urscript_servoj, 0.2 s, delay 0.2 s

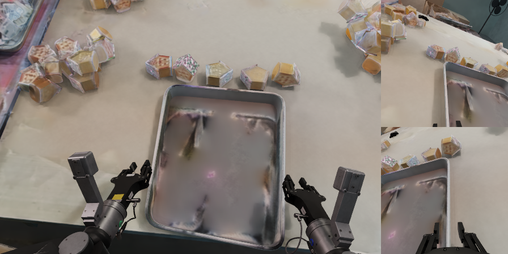R joints 37 62 -90 -114 84 -24 -40, 434 -174 88, 84 19 -51, 1 -94 -34, 31. L joints -22 60 76 -111 -80 -27 35, 435 195 85, 88 -17 -44, 1 -92 39, 31. Camera 114 38 874, 49 5 -87, 11 -99 0
servoj([0.6374, 1.0885, -1.5641, -1.9898, 1.4687, -0.4258, -0.7009]) # right
rq_move(144) # right
servoj([-0.3839, 1.0467, 1.3250, -1.9333, -1.3882, -0.4744, 0.6108]) # left
rq_move(143) # left

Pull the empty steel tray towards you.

servoj([0.5470, 1.0087, -1.5295, -1.9384, 1.3729, -0.5096, -0.7765]) # right
rq_move(146) # right
servoj([-0.4055, 1.0106, 1.3483, -1.9286, -1.3494, -0.4087, 0.6623]) # left
rq_move(145) # left
